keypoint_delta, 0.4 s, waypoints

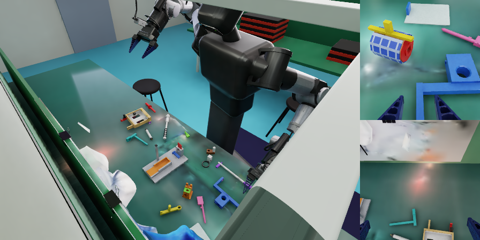R -219 384 955, -56 57 -60, -73 0 68, 103. L 299 804 426, -68 43 -60, -66 0 75, 35. Camera 871, 0 65 76, 100 0 0

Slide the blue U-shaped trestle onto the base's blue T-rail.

L482553486503499495498499503
